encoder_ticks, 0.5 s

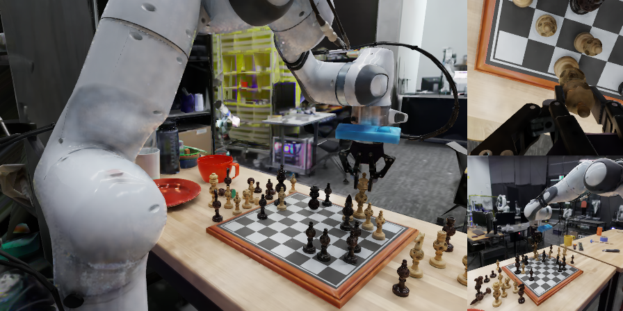R joints -4 24 2 -98 0 123 -18, 666 -20 106, 1 1 -100, -28 96 0, 27. Camera -108 -384 396, 64 73 -25, 75 -66 -1
2007,2321,2071,937,2046,3449,1843,27

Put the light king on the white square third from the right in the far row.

2006,2321,2070,935,2044,3443,1841,59
